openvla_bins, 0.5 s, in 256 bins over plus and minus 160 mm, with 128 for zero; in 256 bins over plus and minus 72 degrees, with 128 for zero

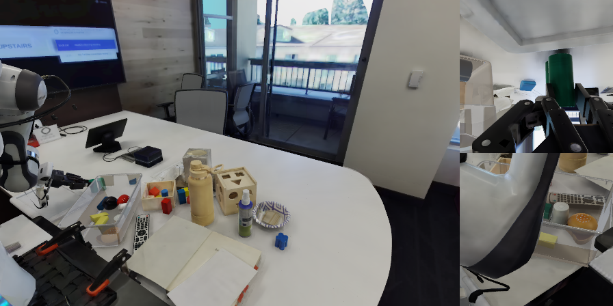R -656 143 1088, 62 25 75, -67 -32 67, 28. Camera 653, -1 -90 -44

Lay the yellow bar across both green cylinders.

125 123 123 128 128 128 159
